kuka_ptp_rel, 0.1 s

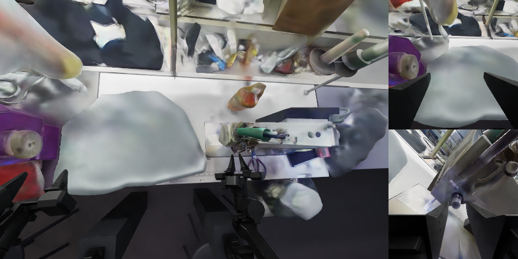R joints -1 94 15 72 -1 -45, 384 -282 128, 99 1 -12, 9 -70 71, 28. L joints 1 71 74 -45 0 0, 354 290 288, 75 2 -66, 3 -100 1, 86. Camera 401 -28 701, 17 -14 -98, -2 -99 14

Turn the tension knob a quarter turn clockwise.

R: PTP_REL {A1 -0.05, A2 0.16, A3 0.29, A4 -0.28, A5 -0.04, A6 -0.04}
R: GRIP(29.3)
